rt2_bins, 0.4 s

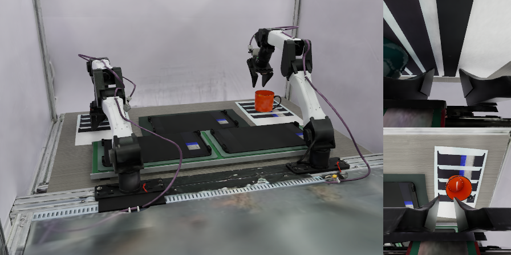R 555 -327 140, 51 0 -86, 0 -100 0, 42. L 512 405 25, 2 1 -100, -100 0 -2, 68. Camera -914 343 565, 90 -22 -38, -24 -97 0

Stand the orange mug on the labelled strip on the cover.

0 138 129 110 128 128 128 133 128 128 128 128 128 128 59
